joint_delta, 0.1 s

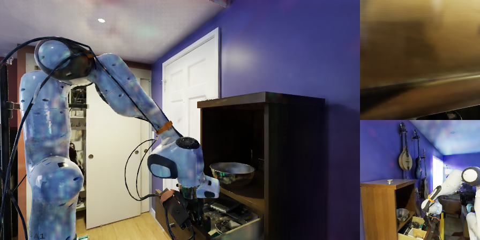R joints 20 -5 -36 -154 37 155 -54, 436 -95 126, 25 25 -94, -12 97 23, 68. Camera 97 -627 513, 45 89 0, 89 -45 1

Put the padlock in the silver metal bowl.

R490482505500463490532501
